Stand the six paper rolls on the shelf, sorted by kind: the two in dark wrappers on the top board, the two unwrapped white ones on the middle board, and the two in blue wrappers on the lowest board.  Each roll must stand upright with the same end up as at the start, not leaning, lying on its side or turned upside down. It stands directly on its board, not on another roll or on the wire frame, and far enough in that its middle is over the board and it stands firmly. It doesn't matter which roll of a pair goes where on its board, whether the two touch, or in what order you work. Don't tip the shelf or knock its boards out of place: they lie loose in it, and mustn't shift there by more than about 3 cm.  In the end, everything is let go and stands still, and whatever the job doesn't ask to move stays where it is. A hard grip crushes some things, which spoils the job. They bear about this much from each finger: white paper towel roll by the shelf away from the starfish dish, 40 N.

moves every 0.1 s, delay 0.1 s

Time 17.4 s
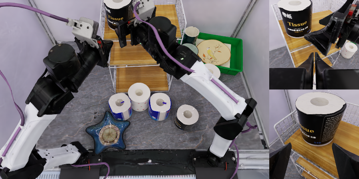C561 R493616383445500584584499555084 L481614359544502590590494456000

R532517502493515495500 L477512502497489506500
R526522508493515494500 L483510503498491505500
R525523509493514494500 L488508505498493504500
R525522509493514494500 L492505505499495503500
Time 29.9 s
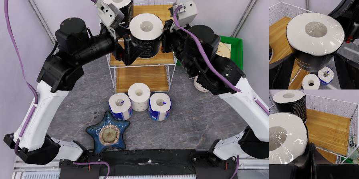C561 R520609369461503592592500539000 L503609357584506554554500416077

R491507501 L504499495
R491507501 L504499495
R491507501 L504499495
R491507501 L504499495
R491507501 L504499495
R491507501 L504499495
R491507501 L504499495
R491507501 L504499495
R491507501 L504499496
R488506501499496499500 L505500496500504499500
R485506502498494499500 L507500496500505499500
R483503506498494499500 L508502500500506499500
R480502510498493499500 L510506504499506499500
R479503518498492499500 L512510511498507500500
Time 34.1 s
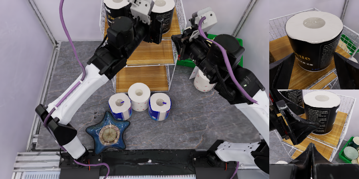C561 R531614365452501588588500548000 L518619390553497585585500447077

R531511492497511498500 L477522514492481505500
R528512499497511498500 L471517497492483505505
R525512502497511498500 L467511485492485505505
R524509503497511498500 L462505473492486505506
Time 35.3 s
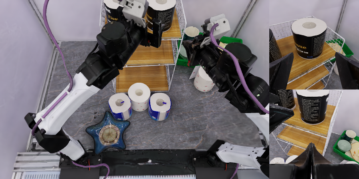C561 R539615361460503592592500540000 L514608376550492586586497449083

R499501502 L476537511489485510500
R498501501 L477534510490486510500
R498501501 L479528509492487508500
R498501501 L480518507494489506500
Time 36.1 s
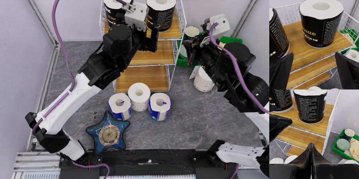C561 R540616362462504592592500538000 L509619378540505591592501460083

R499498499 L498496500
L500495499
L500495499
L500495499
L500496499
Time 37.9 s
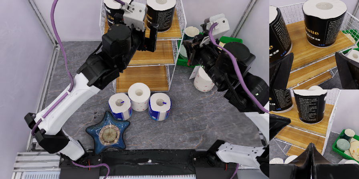C561 R540616362462504592592500538000 L508618378539505592592501461083

hold
hold
hold
hold
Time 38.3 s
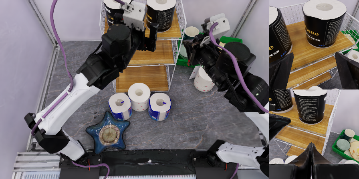C561 R540616362462504592592500538000 L508618378539505592592500461083

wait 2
R501507499499499499514 L499504494499501501500
R503514498498499499507 L498508487498503502500
R506530495496497498510 L494517471495506503500
R511546492494496497500 L491526456491509505500
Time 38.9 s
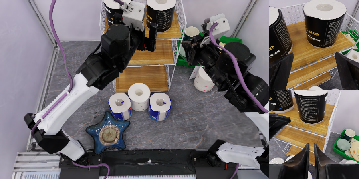C561 R540617361461505592592500539008 L507618377539505592592500461083

R514561489492495496515 L491541444486516509500
R514566486491494497512 L491554439482521512500
R512567485491492497518 L491576450477527518492
R511566485492492498511 L494592460473531523492
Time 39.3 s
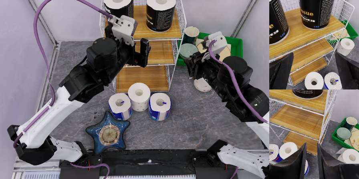C561 R546635358459516590591498542023 L502622362550512586586499450082

R510564485492491498517 L498607473471537529490
R508563485493491497511 L500616480470540534495
R509562484493491497517 L505620479471545538492
R509565483493490496511 L509620477473548539495
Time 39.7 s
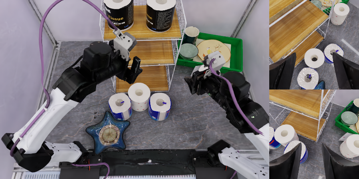C561 R551656353455527585589501546043 L499645358564542564570501429071

R511569482493490495519 L510618477476549540492
R512573480493489494512 L507610479480548539495
R511569479493489493517 L504594483485543535493
R510566479493489493509 L502577487490539531500
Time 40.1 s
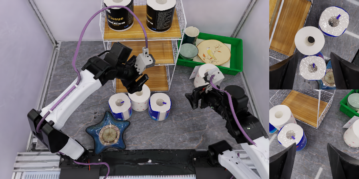C561 R557676347452535581586502550065 L502679357559577525536502407062

R506552482494489494510 L500555486493532523500
R504543485495490495500 L499539485495526518500
R500528490497492496500 L495523486497518512500
R498520493498493497500 L493514487497512509500
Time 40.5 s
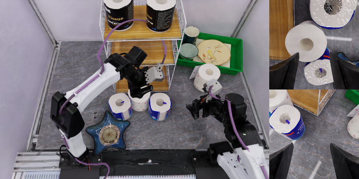C561 R561689343450541576584501555076 L504695358546589506510501401060

R497514495499495498500 L492510487497508507500
R499513496499496498500 L492509487496506507500
R500513497499498498500 L493509487496505507500
R500513497498498498500 L493509487496505506500
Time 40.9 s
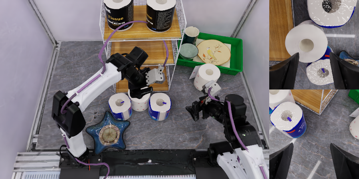C561 R560690342447541574582501558076 L504696357545589505505503400060

R500511498 L494509489496504506500
R500506499 L495508492496502504500
R500503500 L496506495497501503500
R500502500 L498503498
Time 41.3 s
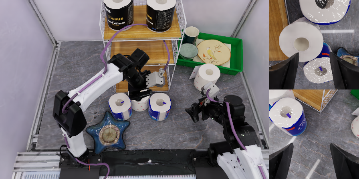C561 R560693341447543573581500559076 L503698355541591500501500400060

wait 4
L501503500
L501507500
L502517500
L503527499
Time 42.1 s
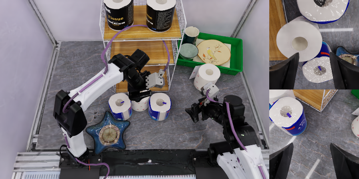C561 R560693341447543573581500559076 L502699354539592499501499400060

L505533500
L508534501502499498500
L510528504503499497495
L510524505503499497495
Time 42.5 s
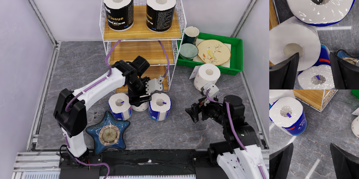C561 R560693341447543573581500559076 L502709353538593497500497400059

L507517504502498498486
L505513503501498498489
L504509502501498499478
L502507500500498499484
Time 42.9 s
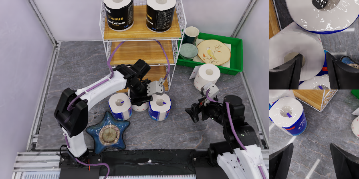C561 R560693341447543573581500559076 L504712354540592500500500400043

L501506499499498500489
L501506500
L501506499
L501506499
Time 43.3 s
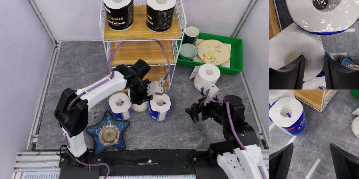C561 R560693341447543573581500559076 L504713354540592500500500400033

L501506499
L500503499499499500489
L499501499499499500489
L499490498500500500489
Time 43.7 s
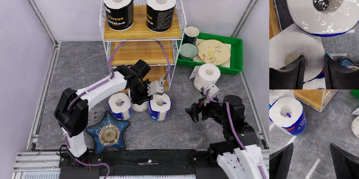C561 R560693341447544573581500559076 L505713354540591500501500400031

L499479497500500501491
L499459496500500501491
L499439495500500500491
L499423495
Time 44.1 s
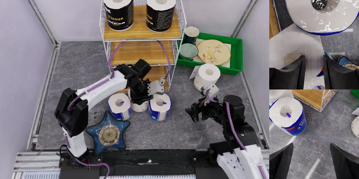C561 R560693341447544573581500559076 L505710353539592499502498400029

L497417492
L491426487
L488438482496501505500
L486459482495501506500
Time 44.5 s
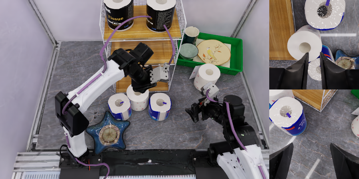C561 R560693341447544573581500559076 L508685355545589505502504400020

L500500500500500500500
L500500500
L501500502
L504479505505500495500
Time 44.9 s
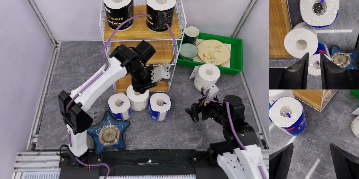C561 R560693341447544573581500559076 L508685353541591500501499400020

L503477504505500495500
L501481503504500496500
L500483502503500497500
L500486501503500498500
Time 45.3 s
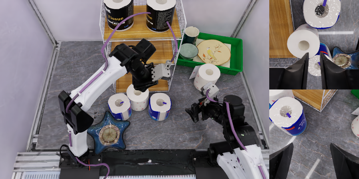C561 R560693341447544573581500559076 L509683354543590502502502400020

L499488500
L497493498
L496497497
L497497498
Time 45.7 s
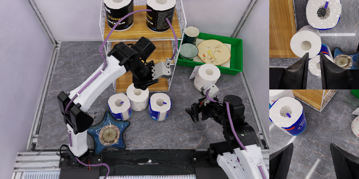C561 R560693341447544573581500559076 L509681355544590504502504400020

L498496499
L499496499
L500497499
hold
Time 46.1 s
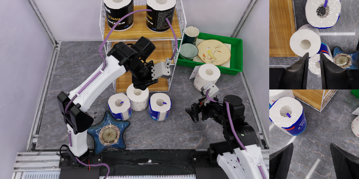C561 R560693341447544573581500559076 L509680355544590504502503400020

hold
L498502500
L497505500
L493514500499501500512
L491522501498501501512
L489530504498501501522
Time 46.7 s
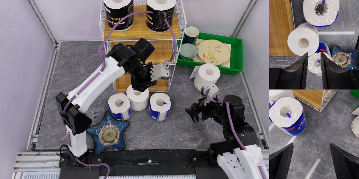C561 R560693341447544573581500559076 L507682353542591503502502400027

L488535506499501501514
L488534508500501500519
L490530509500501499510
L495521510502501497511
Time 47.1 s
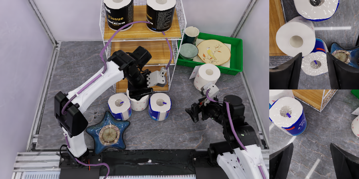C561 R560693341447544573581500559076 L502692351537593498502498400050

L498516509502502497505
L500509507502502497500
L501504506502502497500
L501503505501501497500
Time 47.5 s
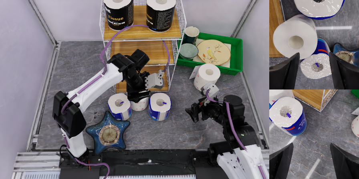C561 R560693341447544573581500559076 L501696352537593499502498400058

L500503504
L499504504
L499504504
L500504503
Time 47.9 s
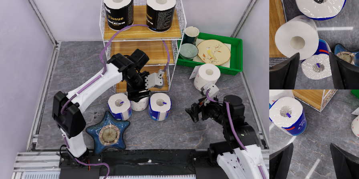C561 R560693341447544573581500559076 L501697353538592500501499400058

L501502501
L503500499
L502499499
hold
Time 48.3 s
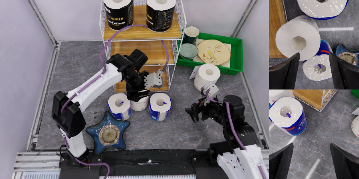C561 R560693341447544573581500559076 L501697354539592500501499400058

hold
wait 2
L501504501
L503509502
L503518503
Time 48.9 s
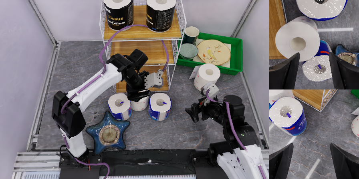C561 R560693341447544573581500559076 L501697354540592499500499400058

L502526502
L502534502
L503536503
L505532504
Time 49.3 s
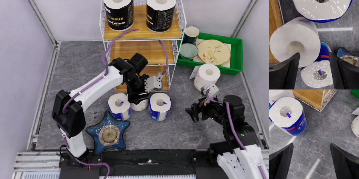C561 R560693341447544573581500559076 L501705353539592498500498400058

L506527505
L507520505502500499489
L506517504501500499489
L504513503500499500477
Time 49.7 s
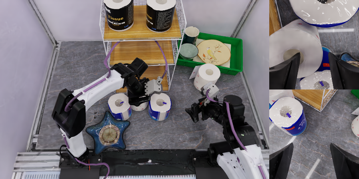C561 R560693341447544573581500559076 L502711354540592500500500400051

L501511502499499501485
L501510500499499501490
L500510500
L500510499
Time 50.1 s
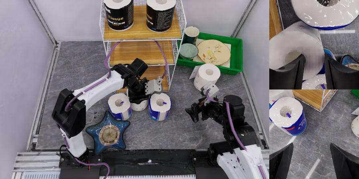C561 R560693341447544573581500559076 L502712355542591501500500400035

L499510500
L499509500
L499508500499499502487
L499507500499499502487
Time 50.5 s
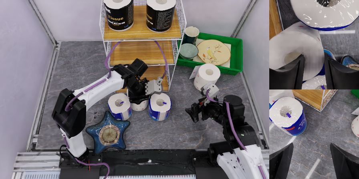C561 R560693341447544573581500559076 L503712355542591500500500400034

L498507501499499502489
L498506501499499502492
L498506501499499502493
L499506500499500502493
L498504500499500502488
L499502500
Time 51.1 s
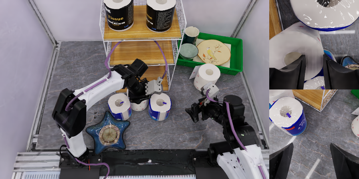C561 R560693341447544573581500559076 L503712355542591500501500400029

L499493499
L499485498
L500470496
L500455494
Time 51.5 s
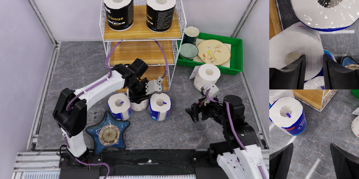C561 R560693341447544573581500559076 L503712355541591500501499400029

L500439492
L501428489
L501426485
L498430481
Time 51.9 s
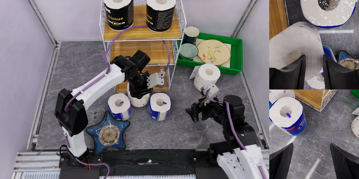C561 R560693341447544573581500559076 L505699356541591501502500400029

L495439480498501502490
L493445480498501503490
L491456480498501503490
L491464481498501503490
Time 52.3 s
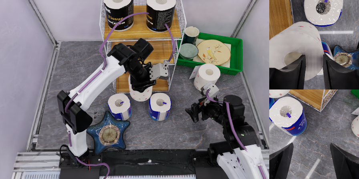C561 R560693341447544573581500559076 L507683355542591502502501400029

L490475482498501502490
L491481485
L492484487
L495484489
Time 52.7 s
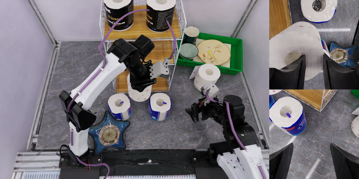C561 R560693341447544573581500559076 L506679353539592499502498400029

L496483491
L497483491
L497484492503501498490
L498487494502501498490
